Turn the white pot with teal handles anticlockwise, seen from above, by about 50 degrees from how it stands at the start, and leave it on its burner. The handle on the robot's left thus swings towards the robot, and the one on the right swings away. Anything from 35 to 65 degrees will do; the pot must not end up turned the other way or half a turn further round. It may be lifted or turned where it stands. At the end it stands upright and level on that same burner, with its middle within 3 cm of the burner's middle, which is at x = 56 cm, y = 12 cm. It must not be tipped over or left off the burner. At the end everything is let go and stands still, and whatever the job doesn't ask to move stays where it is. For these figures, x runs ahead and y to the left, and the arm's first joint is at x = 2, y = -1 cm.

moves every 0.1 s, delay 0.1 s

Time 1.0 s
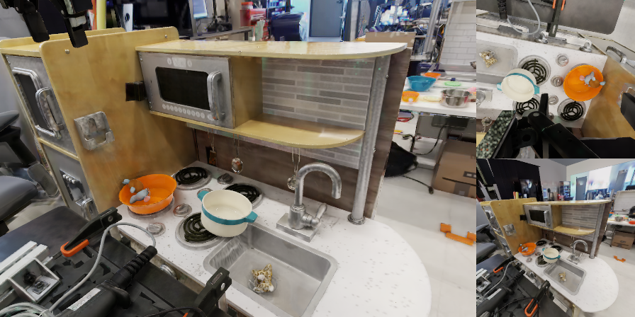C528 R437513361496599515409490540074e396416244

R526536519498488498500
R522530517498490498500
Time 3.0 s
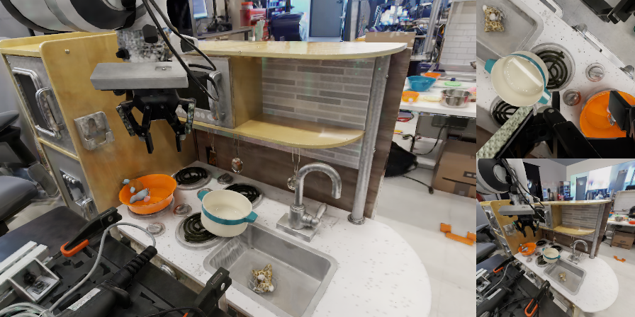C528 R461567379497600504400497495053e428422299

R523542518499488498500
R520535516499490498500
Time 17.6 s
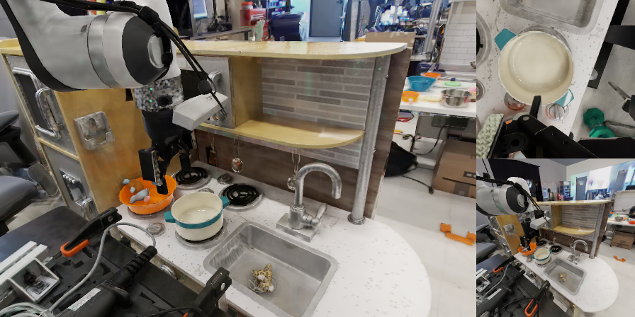C528 R463584377500600500464500407088e443431305

hold
hold
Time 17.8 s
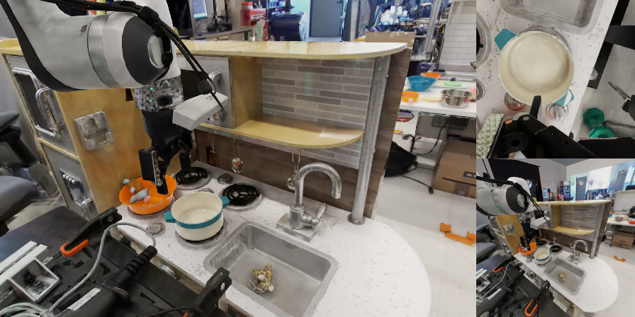C528 R463584377500600500464500407088e443431305

hold
hold
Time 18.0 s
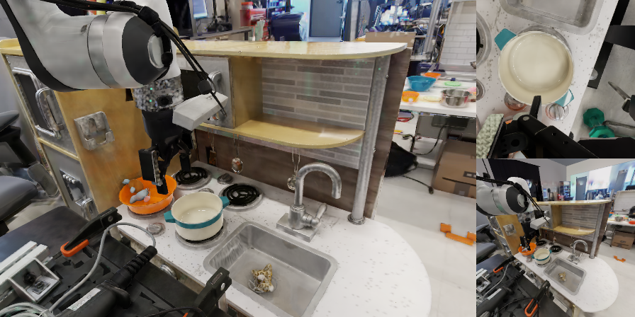C528 R463584377500600500464500407088e443431305

hold
hold
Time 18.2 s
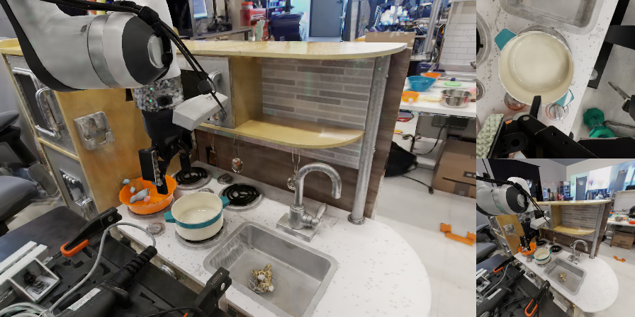C528 R463584377500600500464500407088e443431305

hold
hold
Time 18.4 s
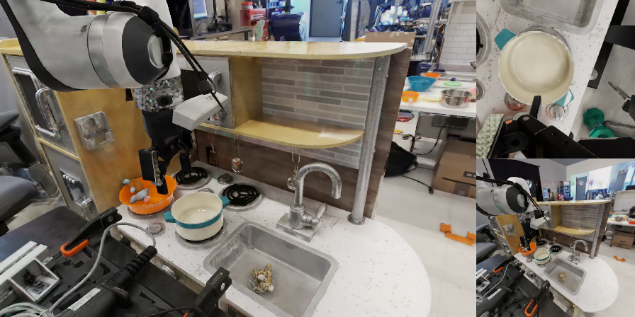C528 R463584377500600500464500407088e443431305

done
